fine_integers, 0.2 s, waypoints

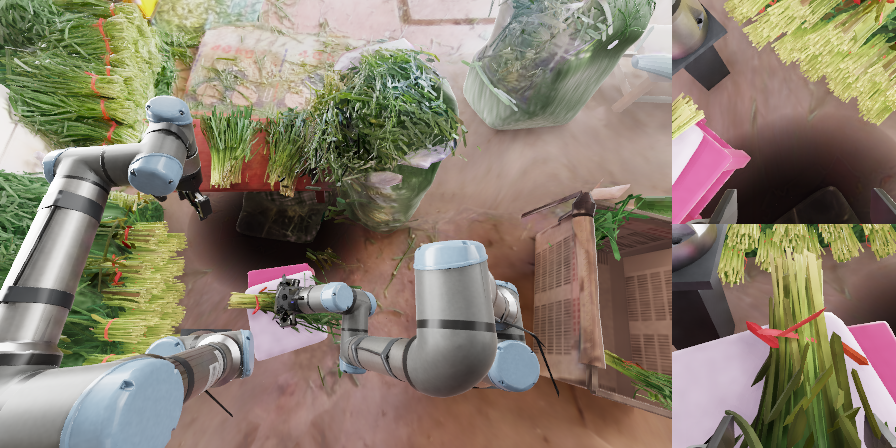R 163 204 249, 1 66 -75, 100 -2 -1, 88. L 391 408 510, -25 24 -94, 68 73 0, 88. Camera 71 9 1229, 36 0 -93, 1 -100 0
16304,20400,24921,-18210,-17770,-6871,8760,39113,40840,50970,-10255,-26169,-1869,8755

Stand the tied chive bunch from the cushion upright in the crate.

16273,19057,24575,-18174,-17733,-6910,4721,39117,40841,50986,-10254,-26171,-1871,8759
